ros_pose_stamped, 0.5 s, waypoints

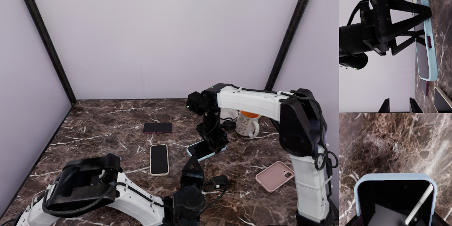R 311 -170 90, 4 -14 -99, -90 -44 2, 75. L 203 -82 129, 99 -16 0, 0 2 -100, 23. Camera -174 -5 666, 77 0 -64, -1 -100 -1
right_pose: {position: {x: 0.3107, y: -0.1700, z: 0.0905}, orientation: {x: 0.847, y: -0.526, z: 0.053, w: 0.047}}
right_gripper: {position: 0.0749}
left_pose: {position: {x: 0.2028, y: -0.0823, z: 0.1294}, orientation: {x: -0.452, y: 0.545, z: -0.533, w: 0.464}}
left_gripper: {position: 0.0229}

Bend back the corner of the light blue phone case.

right_pose: {position: {x: 0.3081, y: -0.1633, z: 0.0987}, orientation: {x: 0.840, y: -0.538, z: 0.055, w: 0.045}}
right_gripper: {position: 0.0546}
left_pose: {position: {x: 0.2099, y: -0.0873, z: 0.1298}, orientation: {x: -0.452, y: 0.545, z: -0.537, w: 0.459}}
left_gripper: {position: 0.0225}
